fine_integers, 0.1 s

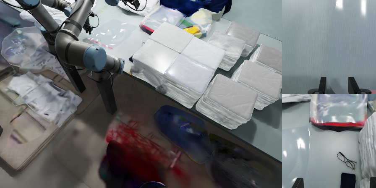R 376 -298 1159, 48 2 -88, 5 -100 0, 88. L 285 141 788, 0 0 -100, 6 -100 0, 33. Camera -503 -935 1834, 43 25 -87, 56 -83 4
37636,-29836,115937,-30291,-704,-7761,8759,28534,14118,78799,31389,876,-75,3299

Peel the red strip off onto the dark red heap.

39128,-25593,109870,-30388,-4741,-6657,8760,28546,14109,78811,31396,873,-99,3326
